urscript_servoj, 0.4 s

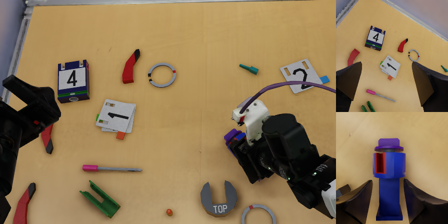R joints 36 86 39 4 -3 -3, 288 -83 46, 55 47 -69, 66 -75 0, 53. L joints -4 44 52 -27 -16 -28, 288 319 286, 93 22 -31, 33 -87 38, 85. Camera 2 -2 854, 43 12 -90, 6 -99 -10
servoj([0.6245, 1.4956, 0.6727, 0.0736, -0.0606, -0.0573]) # right
rq_move(97) # right
servoj([-0.0655, 0.7726, 0.9133, -0.4684, -0.2762, -0.4933]) # left
rq_move(0) # left

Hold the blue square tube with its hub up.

servoj([0.6245, 1.5444, 0.6492, 0.1259, -0.0553, -0.0593]) # right
